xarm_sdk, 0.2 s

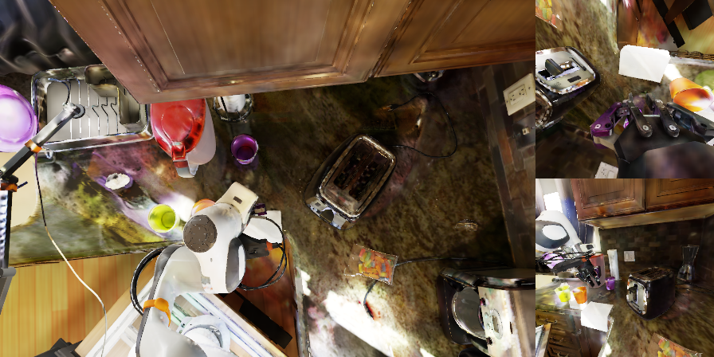R 365 134 133, 33 -2 -94, -73 63 -27, 35. Camera 306 18 1211, 14 12 -98, 64 -77 0
arm.set_servo_cartesian([364.7, 134.1, 133.0, -164.1, 10.8, -127.6])
arm.set_gripper_position(340)

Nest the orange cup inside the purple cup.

arm.set_servo_cartesian([343.5, 159.1, 129.4, -173.5, 13.3, -124.7])
arm.set_gripper_position(341)
